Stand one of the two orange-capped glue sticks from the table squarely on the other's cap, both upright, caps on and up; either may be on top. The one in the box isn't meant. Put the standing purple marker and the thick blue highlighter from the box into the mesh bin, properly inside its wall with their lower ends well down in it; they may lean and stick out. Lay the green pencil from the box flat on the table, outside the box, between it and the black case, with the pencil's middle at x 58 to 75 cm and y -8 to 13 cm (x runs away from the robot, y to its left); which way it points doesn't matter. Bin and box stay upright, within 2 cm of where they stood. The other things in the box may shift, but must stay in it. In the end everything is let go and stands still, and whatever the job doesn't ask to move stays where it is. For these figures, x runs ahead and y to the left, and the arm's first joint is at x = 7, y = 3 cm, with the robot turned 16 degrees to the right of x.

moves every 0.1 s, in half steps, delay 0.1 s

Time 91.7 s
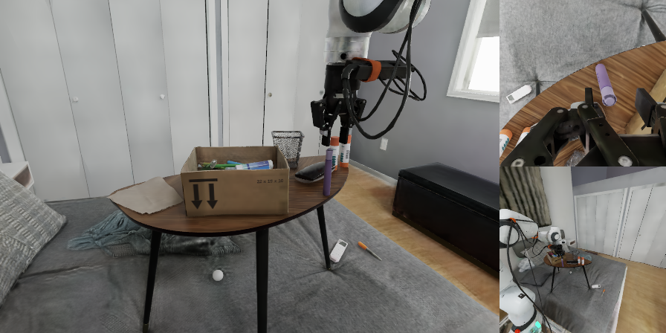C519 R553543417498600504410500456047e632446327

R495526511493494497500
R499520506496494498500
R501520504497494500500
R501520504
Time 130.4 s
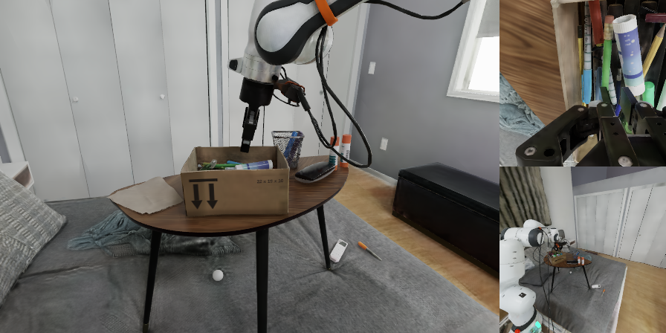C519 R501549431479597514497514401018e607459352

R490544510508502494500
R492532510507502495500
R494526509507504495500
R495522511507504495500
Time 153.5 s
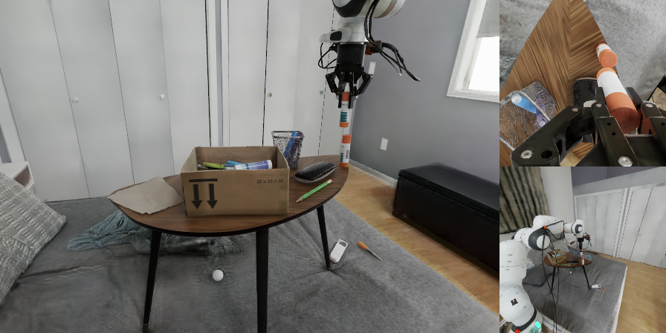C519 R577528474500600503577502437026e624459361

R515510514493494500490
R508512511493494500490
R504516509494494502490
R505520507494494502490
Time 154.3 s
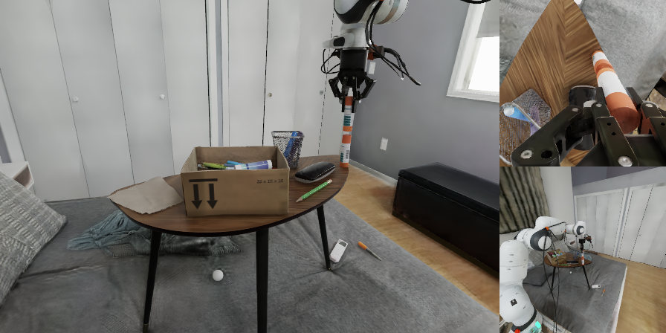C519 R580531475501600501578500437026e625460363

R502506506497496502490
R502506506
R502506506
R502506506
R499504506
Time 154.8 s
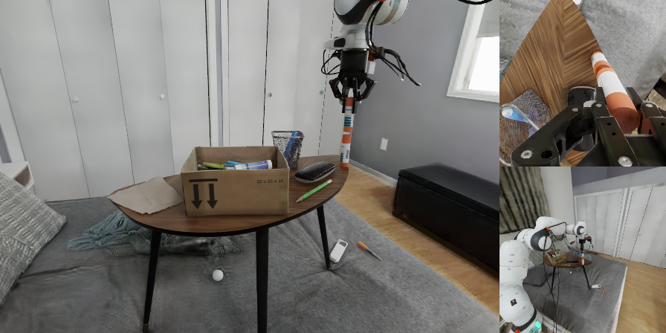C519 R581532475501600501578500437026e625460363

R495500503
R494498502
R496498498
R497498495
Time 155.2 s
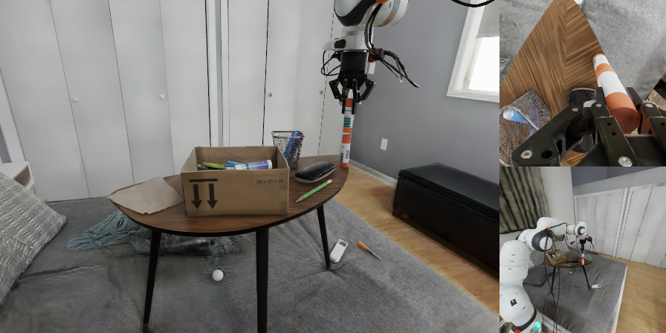C519 R580532477500600500579501438026e625461364

R498498494
R499498496
hold
hold
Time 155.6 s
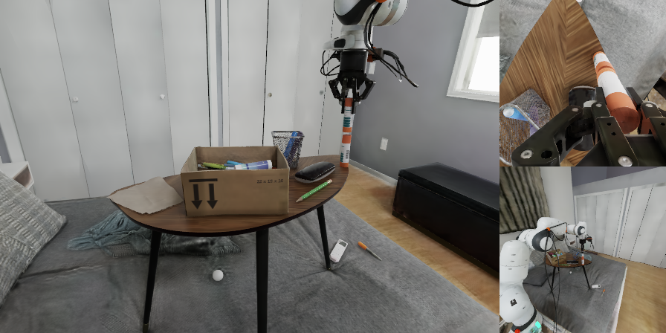C519 R580532476500600500579500438026e624461365

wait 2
R502504499
R502508499
R502512499
R502514499
R502516499
R500514497
R499512498
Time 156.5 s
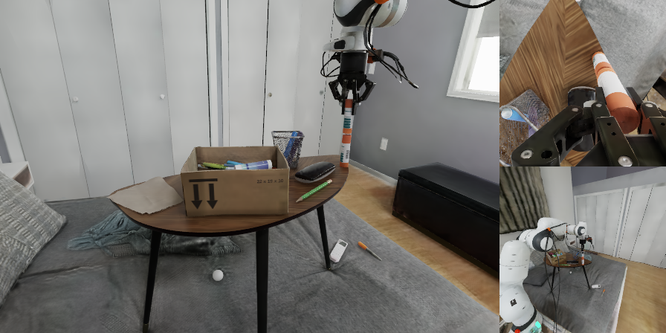C519 R580533476500600499579500438026e624461365

R499510498
R499508498
R502506499
R502506499
R502506499
R500504500
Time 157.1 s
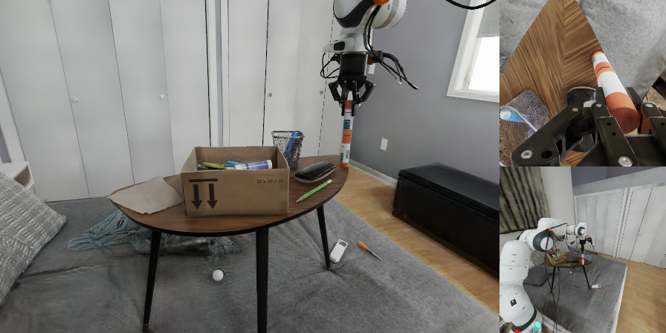C519 R580534476500600499579499438026e624461365

hold
hold
hold
R502500496
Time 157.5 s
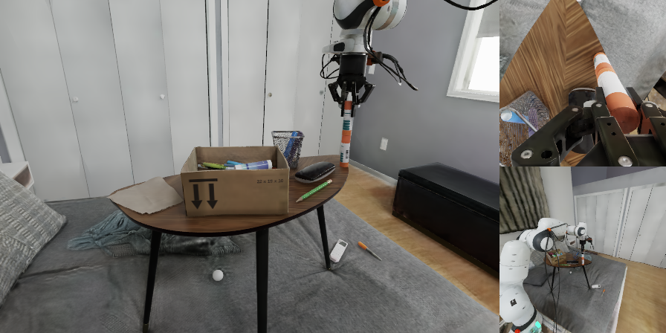C519 R580534476499600499579500438026e624461365

R502500496
R502500496
hold
hold
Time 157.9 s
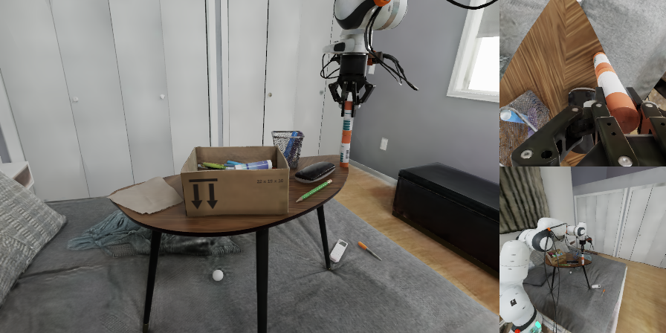C519 R580535476499600500579500438026e625461365

hold
hold
hold
R501500502500500500530
R501500502499500498530
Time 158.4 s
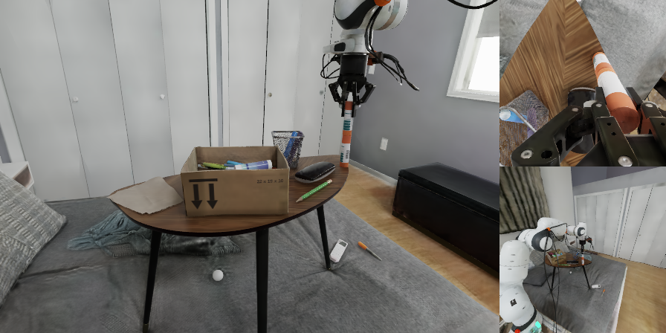C519 R580535476499600500579500438026e625461364

R501500502500500500530
R501498502500500500521
R500498500500500500512
hold
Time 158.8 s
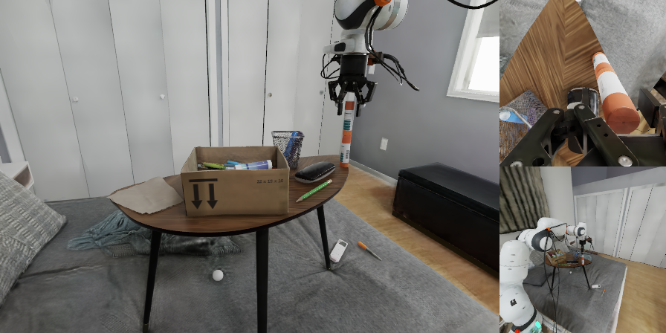C519 R580535476499600500579500438055e625461364

hold
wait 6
R500480500
R500462500
R505422494499500498525
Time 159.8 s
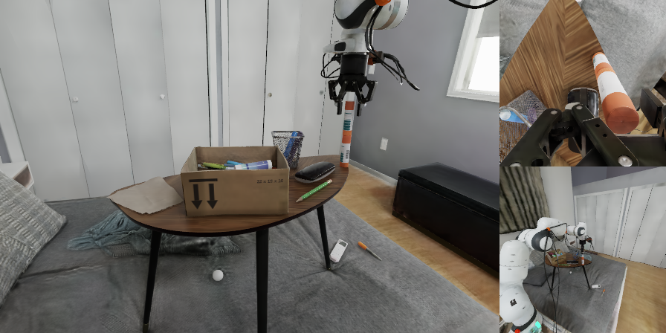C519 R580534476499600500579501438056e625460364

R511388485499500498525
R534376461499500498529
R555378442499498498520
R549418448496498498511
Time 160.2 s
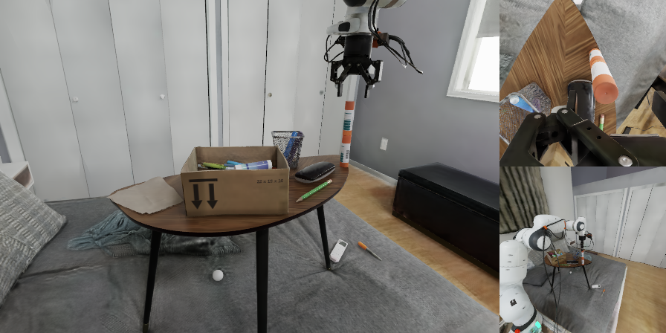C519 R582520474499600501578501438081e626458361

R535458463
R519494479
R508514487494496499500
R504518492494496499500
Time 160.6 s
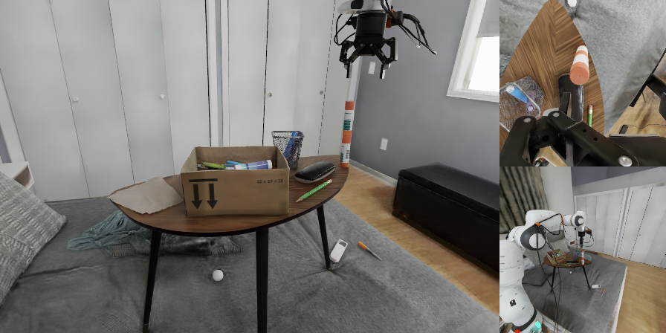C519 R587510469500600502578501437088e628455356

R505514494
R503508498
hold
hold
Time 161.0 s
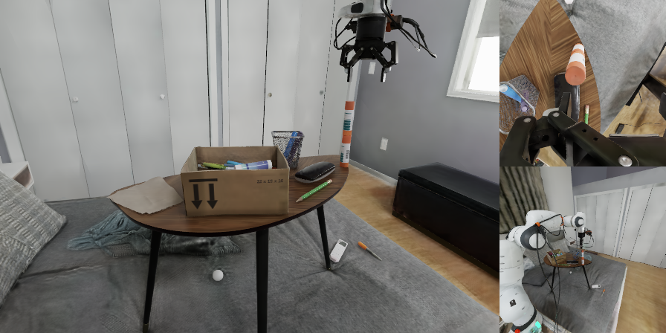C519 R588512468500600500579500438088e628455356

hold
hold
hold
hold
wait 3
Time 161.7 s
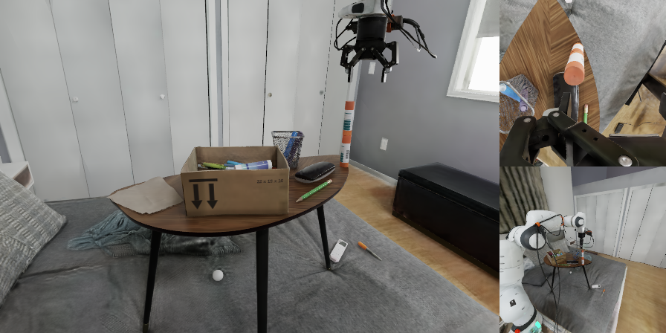C519 R588512468500600500579500439088e628455356

hold
hold
hold
hold
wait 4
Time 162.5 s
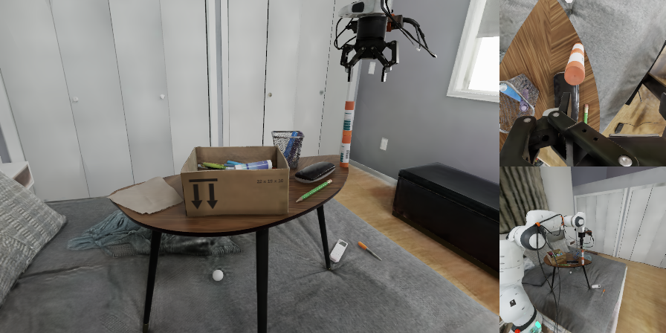C519 R588512468500600500579500439088e628455356

done
